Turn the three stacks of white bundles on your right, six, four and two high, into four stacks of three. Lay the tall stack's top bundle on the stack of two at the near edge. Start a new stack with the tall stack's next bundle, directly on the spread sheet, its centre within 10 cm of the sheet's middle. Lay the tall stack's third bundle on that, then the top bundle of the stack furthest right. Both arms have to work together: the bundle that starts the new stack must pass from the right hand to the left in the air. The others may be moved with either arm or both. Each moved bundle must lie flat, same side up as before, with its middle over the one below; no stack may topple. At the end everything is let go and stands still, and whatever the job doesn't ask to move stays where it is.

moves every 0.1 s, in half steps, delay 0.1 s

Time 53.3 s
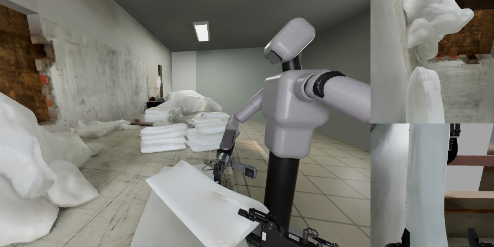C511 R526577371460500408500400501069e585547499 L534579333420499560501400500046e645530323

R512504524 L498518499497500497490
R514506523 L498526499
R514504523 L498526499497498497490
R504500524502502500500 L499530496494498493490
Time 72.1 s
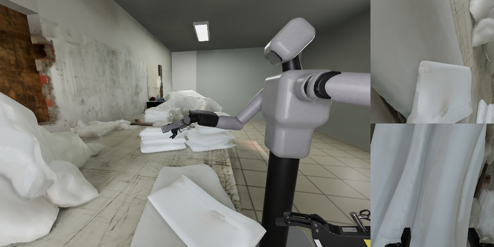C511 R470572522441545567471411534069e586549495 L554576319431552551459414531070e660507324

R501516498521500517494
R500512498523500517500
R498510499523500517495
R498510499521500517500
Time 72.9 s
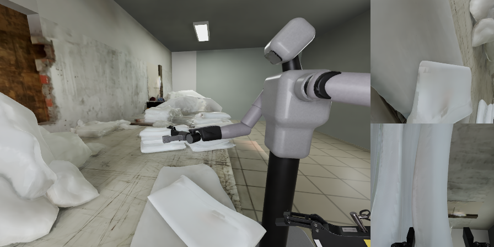C511 R469572523435506575496400504052e590553482 L554576319431552551459414531070e660507324

R498498499500500500474
R498500499500498500485
R498500499500498500485
R500502498500500500485
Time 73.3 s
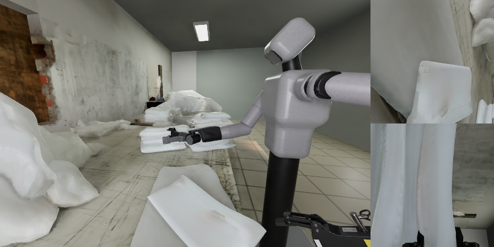C511 R469573523434505575497400504035e590553481 L554576319431552551459414531070e660507324

R500492498
R500482498
R500476500502500501490
R500474500505500503490e501502522
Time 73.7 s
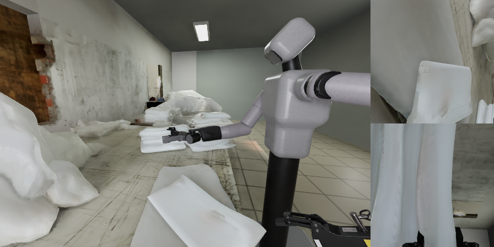C511 R469570522435505575497400504035e590553482 L554576319431552551459414531070e660507324

R500474502505500503490e500500525
R496464501507498504490
R498466500505498505490
R499468502
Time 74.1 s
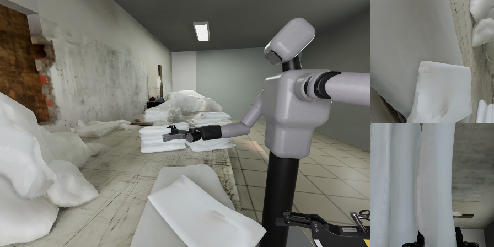C511 R469567522434503575498400502035e590553485 L554576319431552551459414531070e660507324

R500472502
R500470500503500503490
R500478500
R500490502
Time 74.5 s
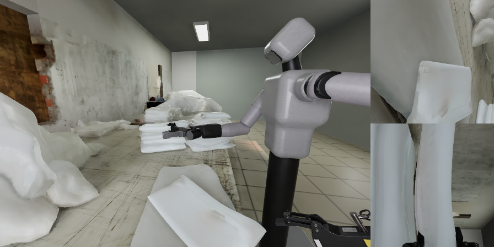C511 R469562522434501575499400501035e591554487 L554576319431552551459414531070e660507324

R500494502
R500494502
R500494502
R500494500
hold
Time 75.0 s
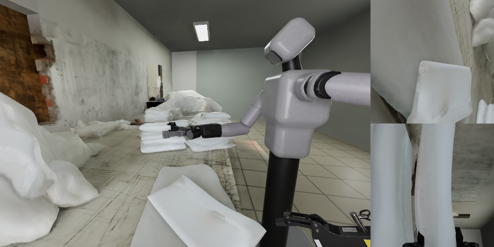C511 R469562523434501575500400501035e591554487 L554576319431552551459414531070e660507324

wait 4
R501498504e500500500
R506490509503500503490e507504511
R515482519505498505490e519512526
R524472523510494508490e533518541
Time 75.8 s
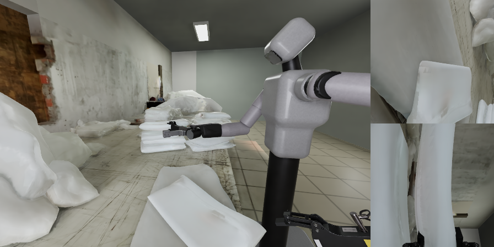C511 R470559524434497575502400498035e593555490 L554576319431552551459414531070e660507324

R532466521510492508490e544520553
R540464511512488507490e553520563
R547462499515484509490e563518569
R555468482514478507490e572514575
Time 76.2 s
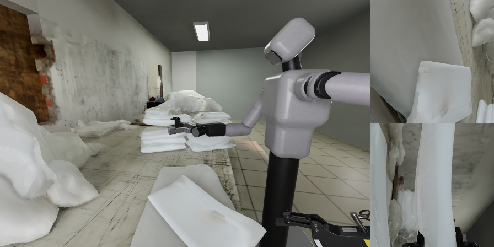C511 R476551526429488570508401491035e600558500 L554576319431552551459414531070e660507324

R561472464511474503490e577506578
R567478446510470500490e579498579
R571486431510468498490e579488577
R577496421507466494490e578480573
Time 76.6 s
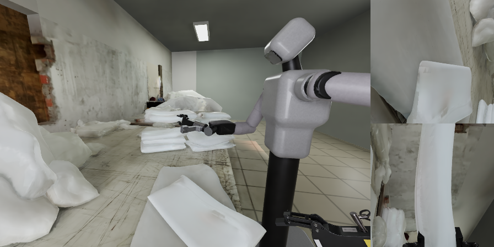C511 R490544516417480552514402485034e617558516 L554576319431552551459414531070e660507324

R582506416504466491490e575474568
R582510416501466489490e569468561
R579512421499468488490e559466555
R573512430499472486490e549466548
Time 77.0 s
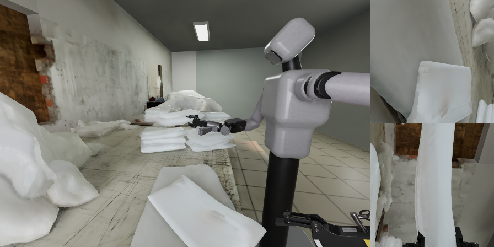C511 R504544502407484533512402487034e629553527 L554576319431552551459414531070e660507324

R564512441497478488490e538470536
R549508455498484490490e527476526
R531506474499490494490e516484517
R513502493e508494506
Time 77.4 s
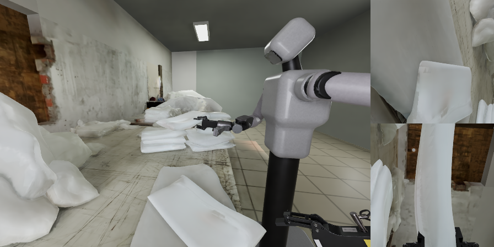C511 R515546491402491520507401489034e636548534 L554576319431552551459414531070e660507324

R502504500
hold
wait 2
R496506493500498498490e496502499
R486518468500490498490e488506493
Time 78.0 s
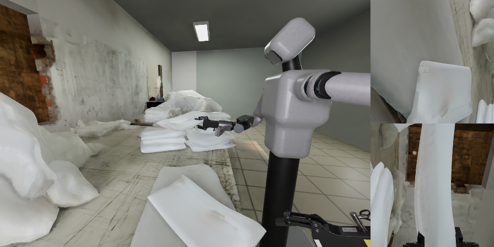C511 R516546490402492519506401490034e636547535 L554576319431552551459414531070e660507324

R471532433501480496490e474514486
R459546401500470494490e459520477
R455554367499460494490e445522470
R455556338497452497490e434522465
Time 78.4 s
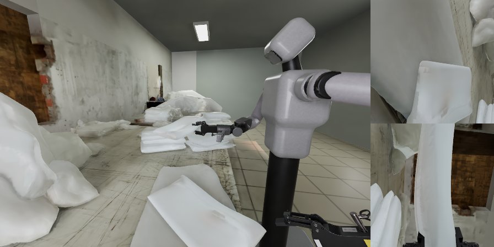C511 R509556470400496497504400491034e629551530 L554576319431552551459414531070e660507324

R464556313497444497490e421520458
R476552298495440497490e412514454
R491544292496436499490e405506449
R508538292496434499490e400496447
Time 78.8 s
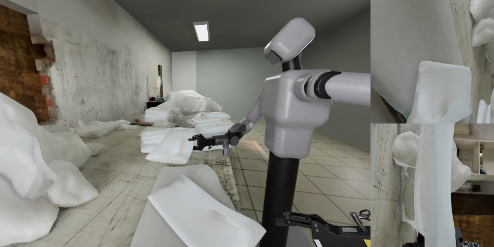C511 R505566435408498461504400496034e615553523 L554576319431552551459414531070e660507324

R522530307498434499490e400486445
R535524326498436500490e404478444
R538518355498440500490e408470445
R538514379502446500490e417464447
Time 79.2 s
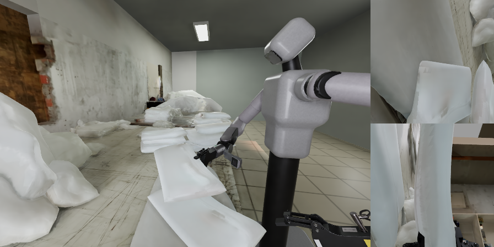C511 R514574393441497420502400502034e595550511 L554576319431552551459414531070e660507324

R533508407504454499490e426462452
R526502432502462500490e438462458
R517502452502470500490e452466465
R511500468504478499490e464472472
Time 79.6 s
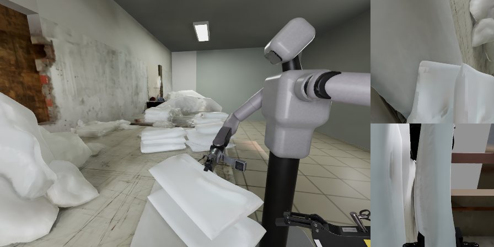C511 R520575378466499406500400501034e583544503 L554576319431552551459414531070e660507324

R504498483502488501490e480482484
R500498494e490492494
hold
hold
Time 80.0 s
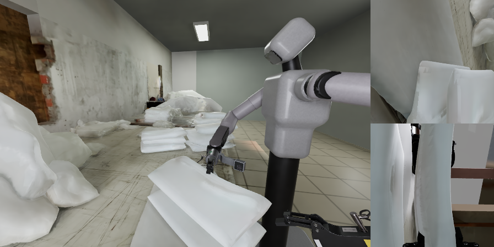C511 R521575375471500404500400500034e579541500 L554576319431552551459414531070e660507324

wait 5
R497504497
R494510491502498500490
R496516491506498499490
R496516493510498498490
